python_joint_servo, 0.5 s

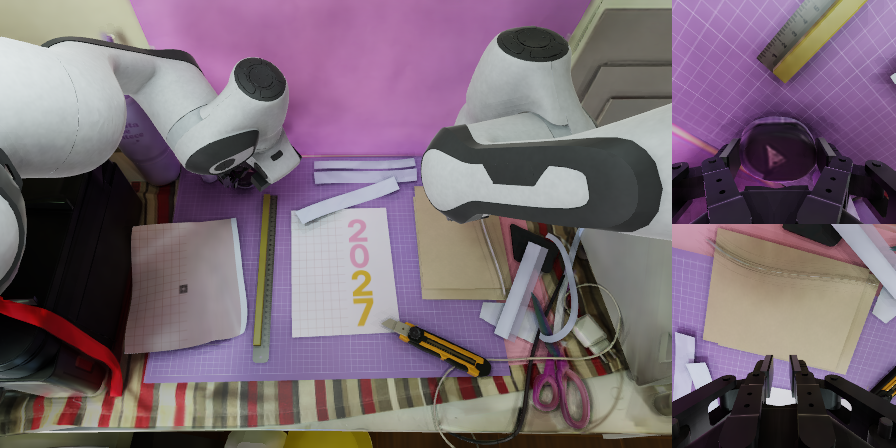R joints -4 13 16 -129 -6 141 46, 530 -188 127, 0 0 -100, -96 -26 0, 16. L joints 5 42 -20 -103 51 142 39, 661 186 25, 21 24 -95, -72 70 2, 62. Camera 154 2 757, 47 0 -88, 2 -100 1
right.servo_j([-0.075, 0.229, 0.287, -2.246, -0.101, 2.466, 0.806])
right.gripper.move(0.016)
left.servo_j([0.087, 0.730, -0.346, -1.797, 0.889, 2.476, 0.685])
left.gripper.move(0.062)

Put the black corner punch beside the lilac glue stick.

left.servo_j([0.061, 0.741, -0.313, -1.790, 0.926, 2.513, 0.655])
left.gripper.move(0.085)
